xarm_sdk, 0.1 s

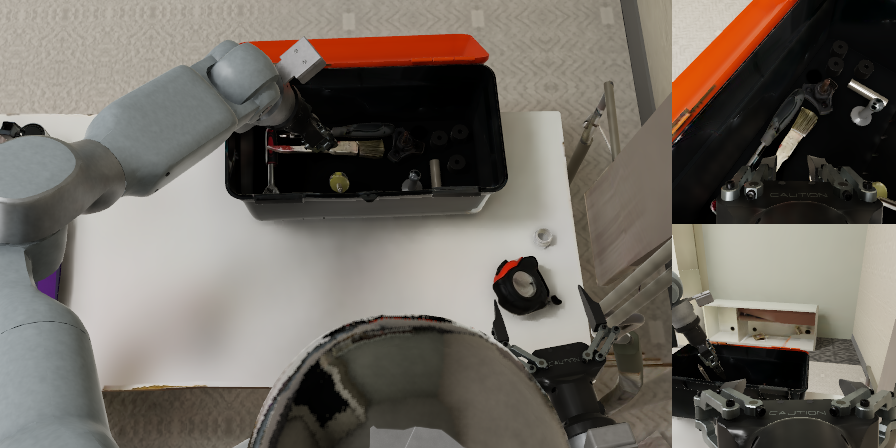R 296 -215 308, 95 14 -28, 15 -99 3, 101. L 612 34 93, 19 -37 -91, -82 -57 6, 35. Camera 24 27 1269, 35 0 -94, -1 -100 0
right.set_servo_cartesian([295.5, -214.7, 307.9, 173.4, -73.4, 15.2])
right.set_gripper_position(850)
left.set_servo_cartesian([612.3, 34.4, 92.8, 176.4, -24.1, -53.9])
left.set_gripper_position(294)

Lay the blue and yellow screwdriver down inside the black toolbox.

left.set_servo_cartesian([601.8, 31.6, 104.0, 174.6, -22.2, -44.7])
left.set_gripper_position(304)
